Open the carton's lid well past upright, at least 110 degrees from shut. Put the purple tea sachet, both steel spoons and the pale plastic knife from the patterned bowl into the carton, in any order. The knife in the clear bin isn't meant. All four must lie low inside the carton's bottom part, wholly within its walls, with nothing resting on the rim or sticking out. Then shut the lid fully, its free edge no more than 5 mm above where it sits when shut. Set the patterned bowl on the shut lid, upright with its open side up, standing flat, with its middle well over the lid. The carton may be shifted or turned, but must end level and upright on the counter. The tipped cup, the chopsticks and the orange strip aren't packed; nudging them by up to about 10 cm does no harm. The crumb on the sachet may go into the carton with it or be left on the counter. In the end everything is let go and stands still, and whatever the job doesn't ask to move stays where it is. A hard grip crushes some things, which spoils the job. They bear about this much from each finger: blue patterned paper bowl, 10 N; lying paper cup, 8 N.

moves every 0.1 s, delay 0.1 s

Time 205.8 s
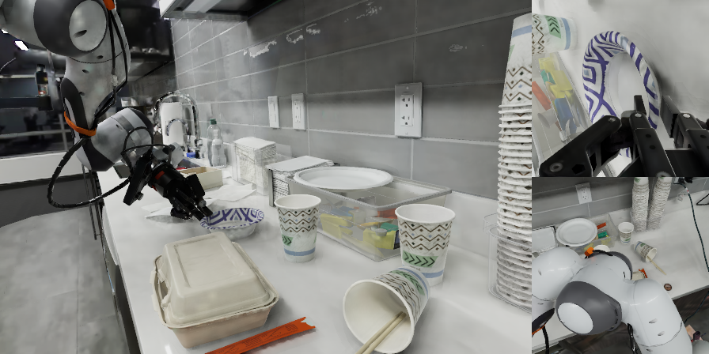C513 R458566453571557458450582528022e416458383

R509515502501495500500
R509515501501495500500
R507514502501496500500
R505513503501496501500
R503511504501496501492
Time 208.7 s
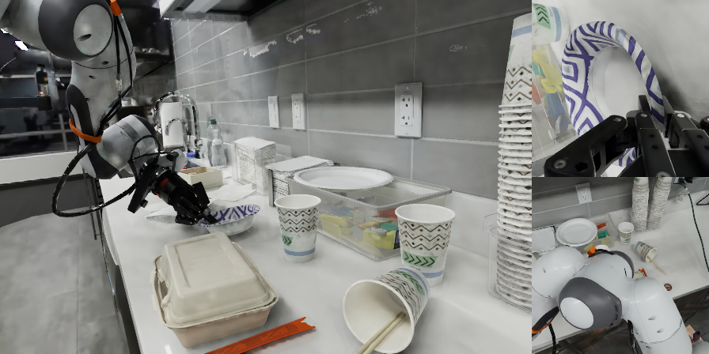C513 R461570453572558462449582526014e418458382

R499457500499500497500
R498443500
R496435497
R493439479499503502500
R493446462499504504500
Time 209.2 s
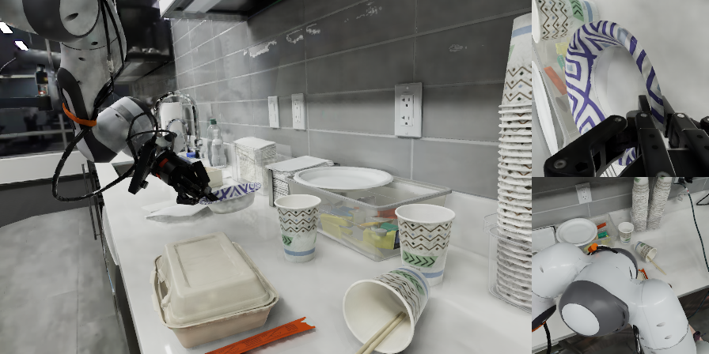C513 R462550454574555463452583528014e413450376

R494465448499505504500
R495481441499505504500
R494494440500505504500
R493501440500505504500
R492502441501505504500
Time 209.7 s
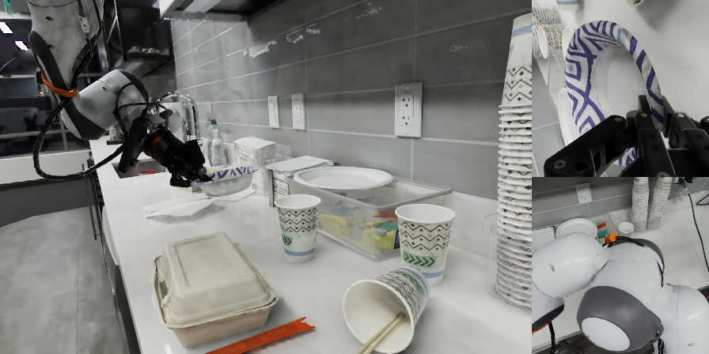C513 R463543437570557458451582530014e408439366

R492501442502505503500
R491499458502504502500
R491498459503504501500
R490498457503505502500
R491499452503506502500
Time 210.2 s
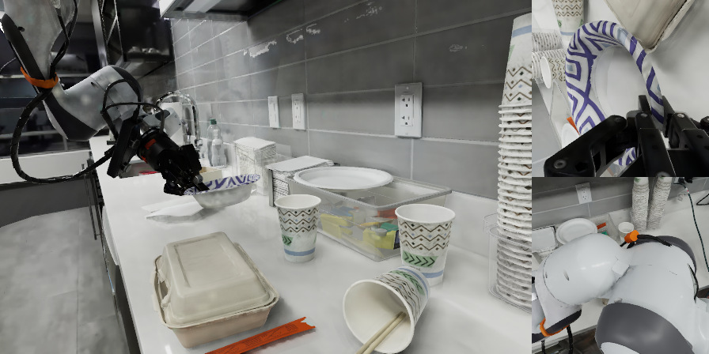C513 R463544421567559455450581532014e401432356

R492498462503505502500
R493498461503505501500
R492498459503505502500
R493499453503506502500
R494498464502504502500
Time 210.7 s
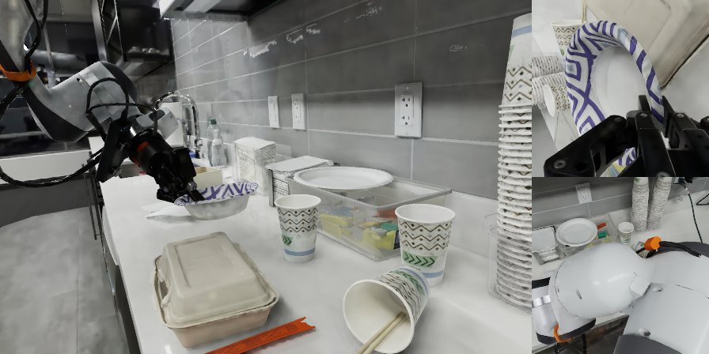C513 R462544406564560452452580536014e393427349

R495497462502504502500
R494497463502504503500
R494498462502504503500
R495497465502503503500
R495499470502502502500
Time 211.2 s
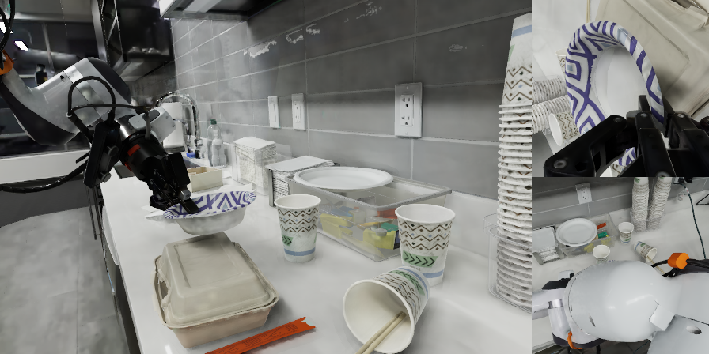C513 R462544392561562450453579540014e384424344

R495500476502502502500
R495502481502502502500
R495503486502502503500
R496503489502501503500
R496503491501501503500
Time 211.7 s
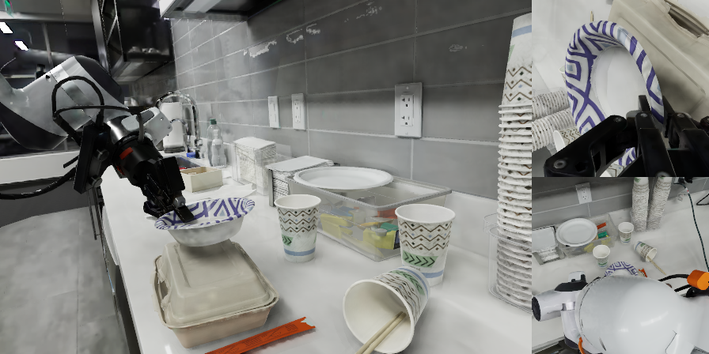C513 R462545385560562449454578541014e377424340

R497503491501501503500
R496503492501502503500
R497503494502501503500
R497502497502501503500
R497501499501501503500
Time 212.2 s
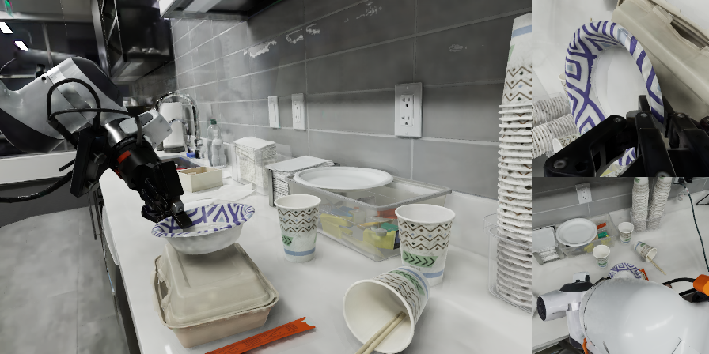C513 R462546381559563449453578542014e376424339

R497500500
R496500501
R496500502
R496500502
R498499502
R499499502
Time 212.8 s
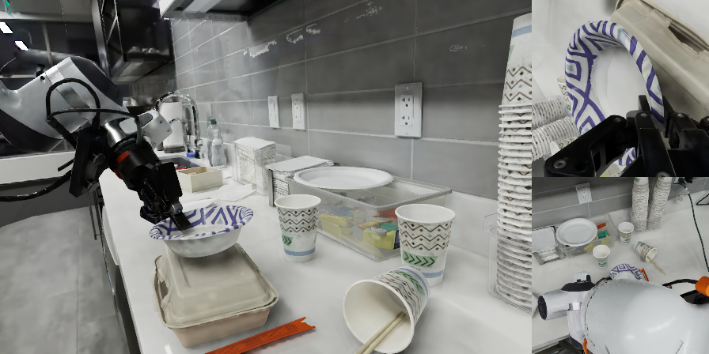C513 R461546381557564449452577543014e375423339

R500499502
hold
hold
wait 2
R501508502501500500500
R502515502
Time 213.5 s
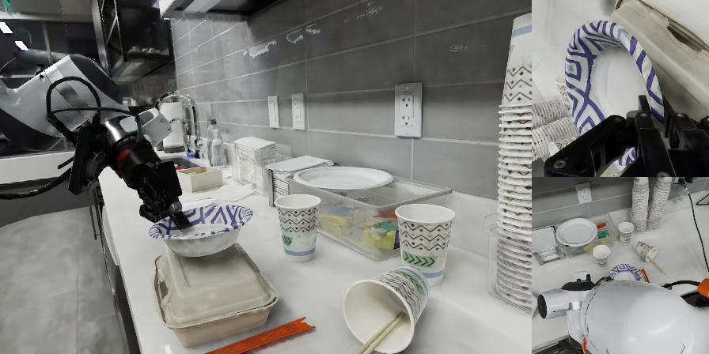C513 R461546381557565449452576543014e375423339

R502515502
R502514501
R503510501501500499514
R503507502501500499514
R504505502501500498512
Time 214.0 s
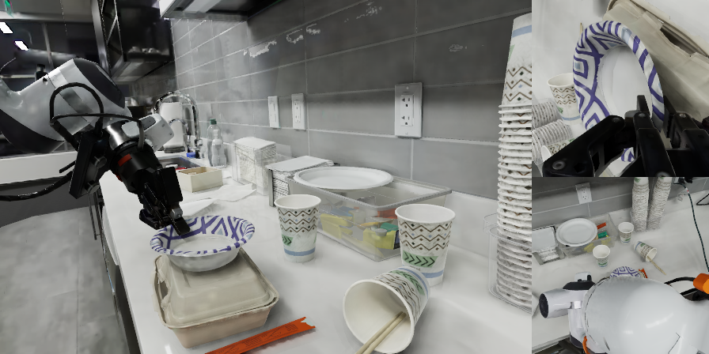C513 R460549381555566449450575543027e377424340

R503505502
R503504502
R502504502
R501502502
R501501501
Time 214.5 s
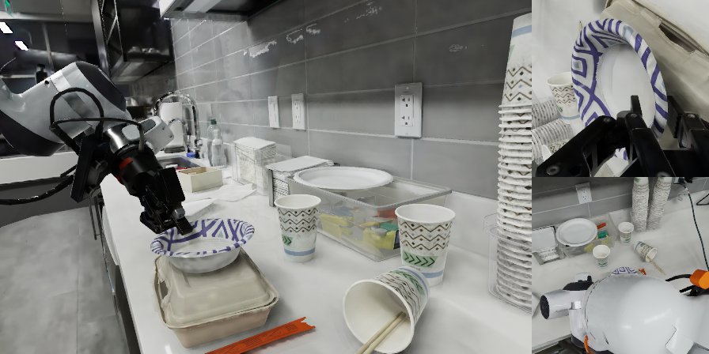C513 R461550382556566450451575544028e378424340

hold
hold
hold
R489485510
R477471520
R469458524499500500513
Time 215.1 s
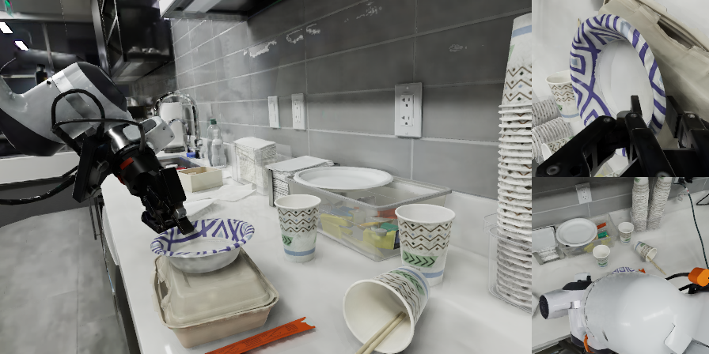C513 R460549384556566451452575545028e377424340

R465449523498499500513
R468445517498499501529
R472446511498499501520
R479460503497500502519
R485476498497500502512
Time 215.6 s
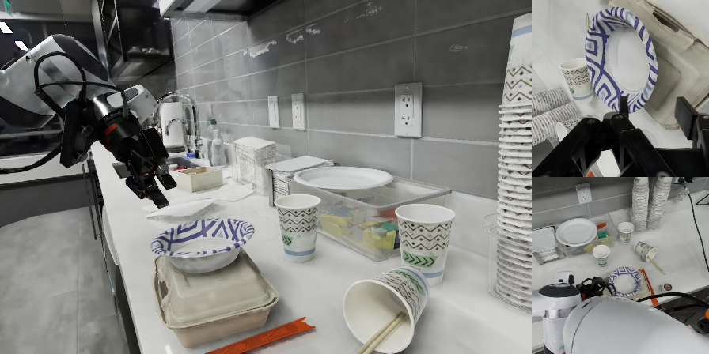C513 R452531394559565452453576545059e368424336

R488489494497500503500
R490496493497500504500
R490497493497501504500
R490497493497501504500
R492496495498500503500
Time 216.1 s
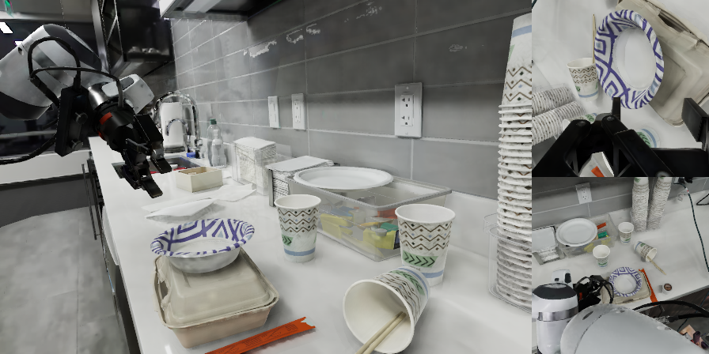C513 R451531393557565450452576544061e365424335

R494496498
R496496499
R498498499
hold
hold
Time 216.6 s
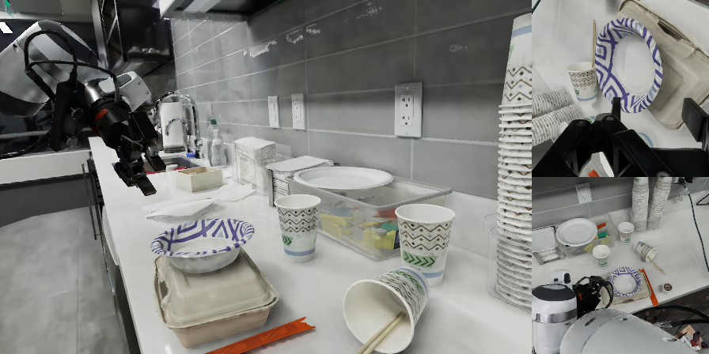C513 R449529393556566450451575543061e364424334

R501503499
R501503499
R501503499
R501502499
hold
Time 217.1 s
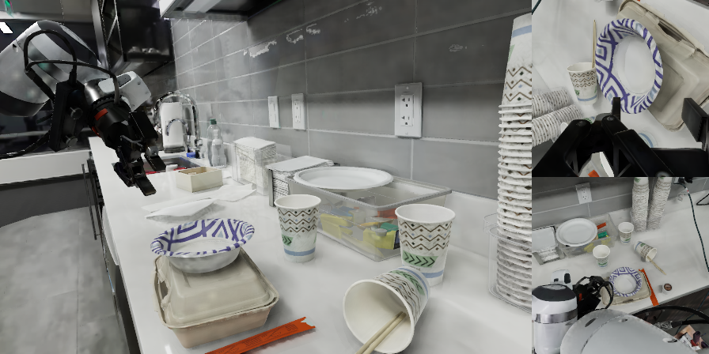C513 R449529392556566450451576543061e363424334

hold
hold
hold
hold
hold
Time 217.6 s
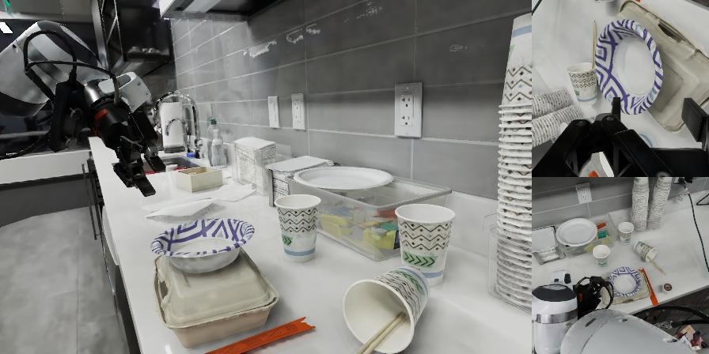C513 R449529392556566450451576543061e363424334

hold
hold
hold
hold
hold
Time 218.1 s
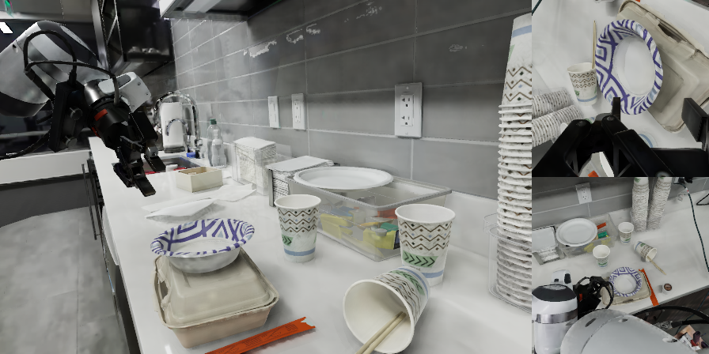C513 R449529392556566450451576543061e363424334

done
